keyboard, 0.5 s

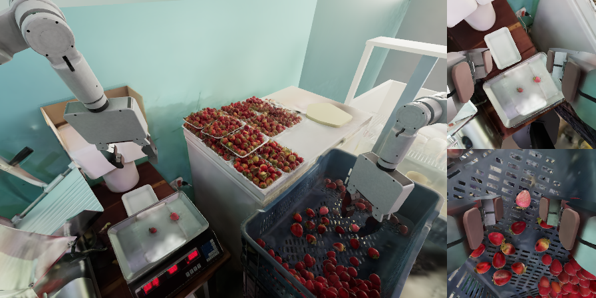R 480 703 444, 6 100 -2, 22 -3 -97, 70. L -296 481 545, -5 93 37, 99 0 13, 101. Base. Camera 874, 0 62 78, 100 1 0

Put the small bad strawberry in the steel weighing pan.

R> f13 s2 x9 L> x1
